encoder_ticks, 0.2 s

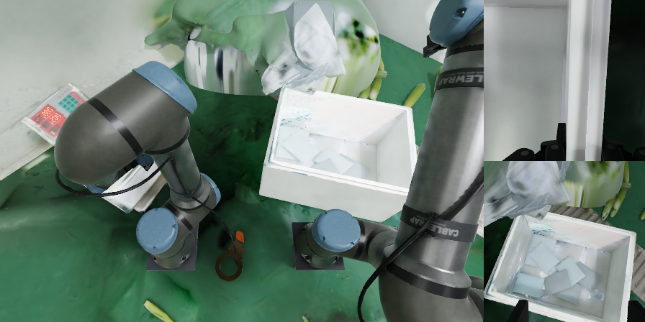R joints -103 -60 -84 -99 96 -13, 286 -425 826, 47 -1 -88, 1 -100 1, 88. L joints -41 -94 -146 -29 90 77, 319 412 245, 3 0 -100, -46 -89 -1, 24. Camera -194 17 1204, 49 -1 -87, 0 -100 0
872,1360,1088,921,3144,1902,88,1583,983,386,1718,3073,2919,24

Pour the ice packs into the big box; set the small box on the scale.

872,1360,1088,921,3144,1902,88,1582,975,385,1727,3073,2919,0
